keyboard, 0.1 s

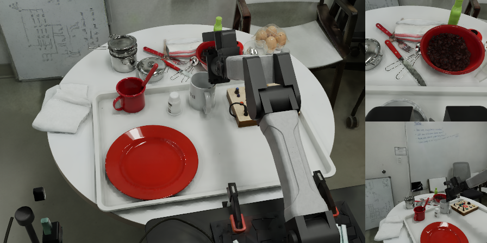R 100 854 981, -17 62 77, 98 1 21, 6. Camera 947, 0 73 69, 100 0 0

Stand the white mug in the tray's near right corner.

> d1 r8 s4 k1 x6
